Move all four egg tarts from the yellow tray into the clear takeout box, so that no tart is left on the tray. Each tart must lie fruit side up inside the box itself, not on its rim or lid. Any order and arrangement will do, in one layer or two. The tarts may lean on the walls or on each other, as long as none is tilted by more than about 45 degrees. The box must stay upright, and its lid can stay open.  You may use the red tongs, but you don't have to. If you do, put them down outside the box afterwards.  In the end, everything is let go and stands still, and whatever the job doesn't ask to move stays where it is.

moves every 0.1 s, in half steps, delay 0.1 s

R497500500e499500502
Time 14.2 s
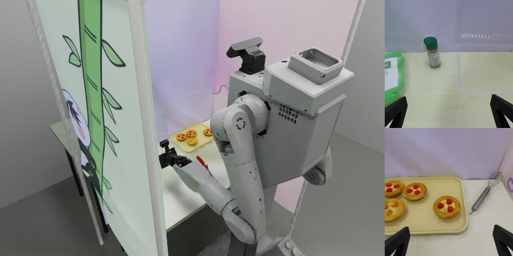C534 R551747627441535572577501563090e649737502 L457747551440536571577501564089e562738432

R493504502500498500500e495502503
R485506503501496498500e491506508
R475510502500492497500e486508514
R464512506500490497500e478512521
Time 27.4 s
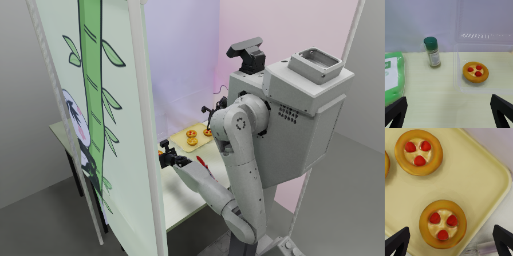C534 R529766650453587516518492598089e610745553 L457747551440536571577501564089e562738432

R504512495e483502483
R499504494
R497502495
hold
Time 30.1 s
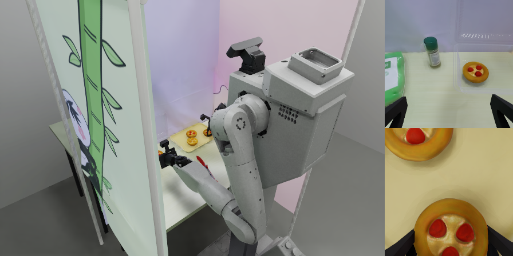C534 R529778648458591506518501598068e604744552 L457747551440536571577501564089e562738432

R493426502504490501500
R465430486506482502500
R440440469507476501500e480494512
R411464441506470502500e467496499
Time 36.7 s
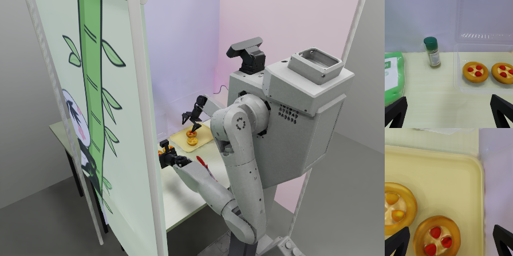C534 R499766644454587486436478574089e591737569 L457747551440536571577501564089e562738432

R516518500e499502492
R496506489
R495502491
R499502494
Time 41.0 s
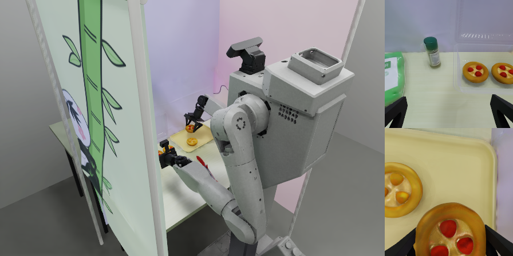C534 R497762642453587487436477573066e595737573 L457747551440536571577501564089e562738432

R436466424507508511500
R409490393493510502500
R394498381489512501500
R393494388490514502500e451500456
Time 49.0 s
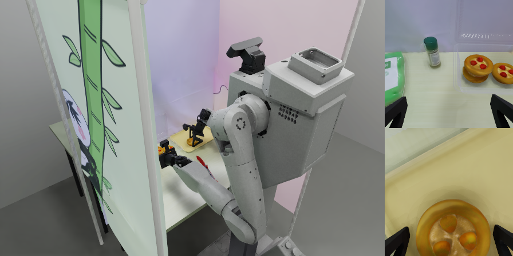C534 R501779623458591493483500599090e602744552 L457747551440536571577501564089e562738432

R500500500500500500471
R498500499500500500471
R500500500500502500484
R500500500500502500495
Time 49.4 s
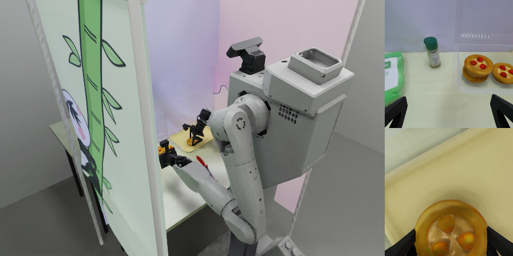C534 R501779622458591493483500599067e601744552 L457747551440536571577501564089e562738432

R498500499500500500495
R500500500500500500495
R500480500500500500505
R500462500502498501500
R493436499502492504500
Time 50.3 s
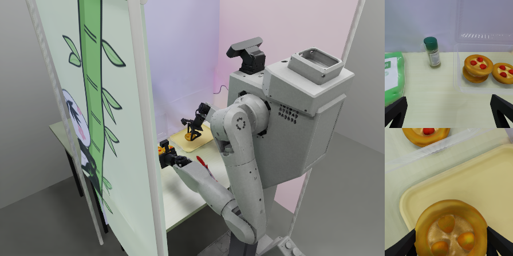C534 R491764617455589490471497596067e597742556 L457747551440536571577501564089e562738432

R393472450504480508500
R413482464502484507500
R430484475503488505500
R449486483502492504500e480488525
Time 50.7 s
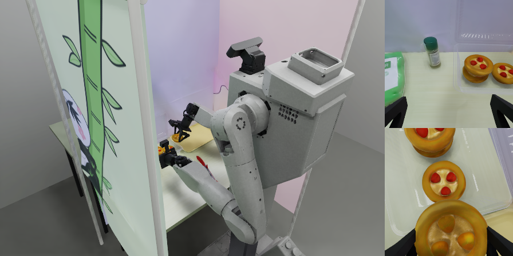C534 R476762609454587486462494592067e588740557 L457747551440536571577501564089e562738432

R463490488500494503500e491490529
R486494501
R498498514
R502498510
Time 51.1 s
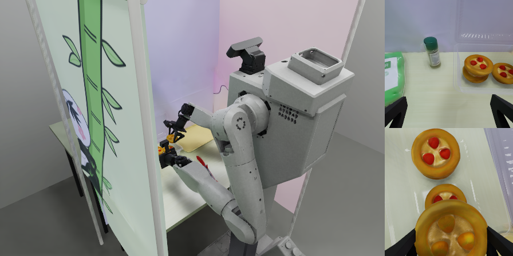C534 R471761606453587484458494591067e586738560 L457747551440536571577501564089e562738432

R501498506
R501498506
R501496506
R501496506
R499498504
hold
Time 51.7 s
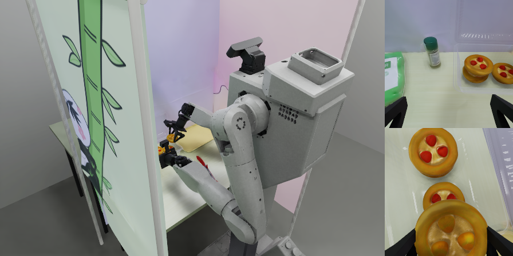C534 R471760607453587485458493591067e586738560 L457747551440536571577501564089e562738432

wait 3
R489508491498500496500
R478516482498500490500
R469524474496498489500
R461524465493498489500
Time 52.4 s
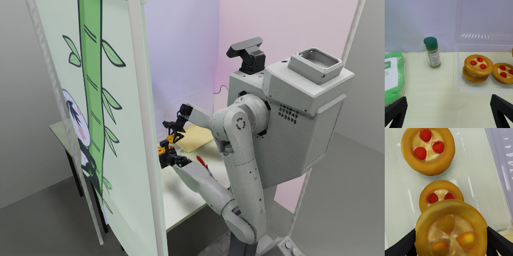C534 R468764606457589485459496591067e583737561 L457747551440536571577501564089e562738432

R472528477495498491500e478488511
R485532487e492494509
R497528500
R503524505
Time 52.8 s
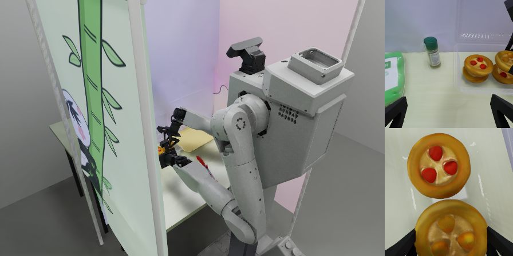C534 R464770603461590482459500591067e579735562 L457747551440536571577501564089e562738432

R504514498
R501506496
R501504496
R501504496
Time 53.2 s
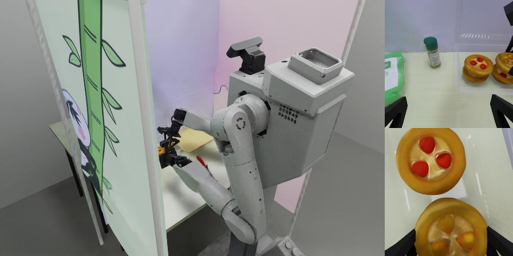C534 R464771603461591483458500591067e579735562 L457747551440536571577501564089e562738432

R501504496
R501504496
R501502496
hold
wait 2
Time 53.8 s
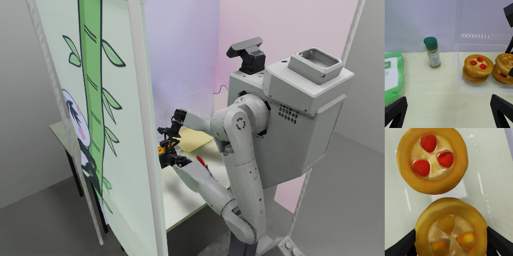C534 R464771603461591482458500591067e579735561 L457747551440536571577501564089e562738432

hold
R500500500500500500525
R500500500500500500525
R500480500500500500516
R500462500
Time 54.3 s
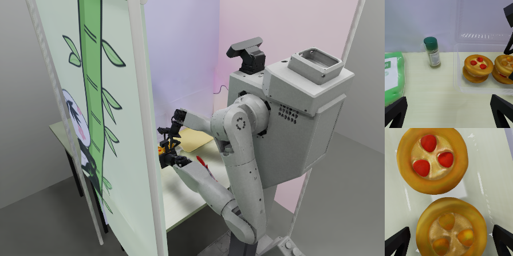C534 R464771602462591482458501591090e580736562 L457747551440536571577501564089e562738432

R503436503501500511500
R507418511502502520500
R536418517501502527500e552520499
R563436516501502530500e577530489
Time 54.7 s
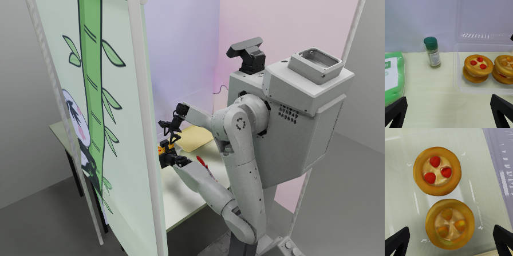C534 R465754603450585482458495591090e585737561 L457747551440536571577501564089e562738432

R578468518502502525500
R577486517502502520500
R555494506501500514500
R538492501501498511500
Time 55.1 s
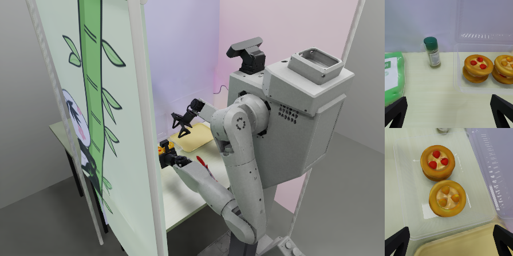C534 R480749607438577484461488591090e596742558 L457747551440536571577501564089e562738432

R517494498501498506500
R506496502
R502498504
R500498503
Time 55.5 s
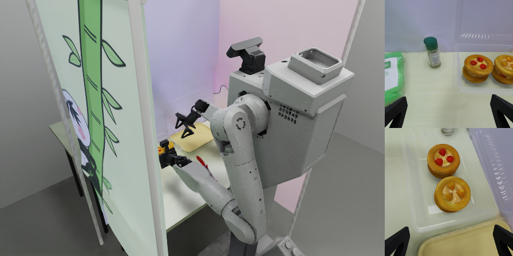C534 R482749606436575483460487591090e600743556 L457747551440536571577501564089e562738432

R500498503
R500498503
hold
hold
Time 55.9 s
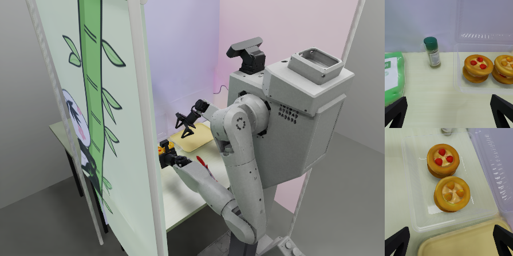C534 R482749606436575483460487591090e600743556 L457747551440536571577501564089e562738432

hold
hold
hold
hold
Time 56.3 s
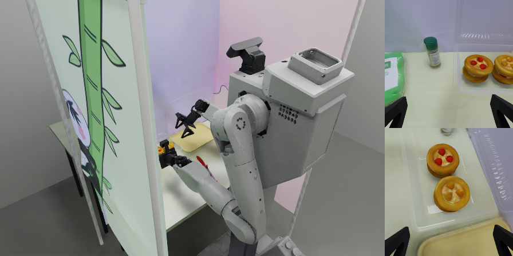C534 R482749606436575483460487591090e600743556 L457747551440536571577501564089e562738432

hold
hold
hold
hold
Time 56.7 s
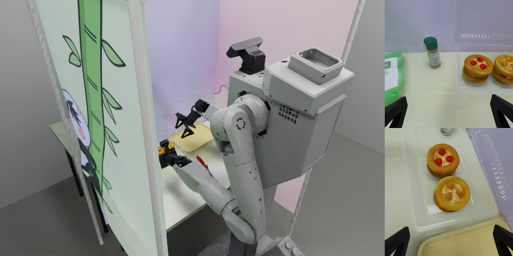C534 R482749606436575483460487591090e600743556 L457747551440536571577501564089e562738432

done
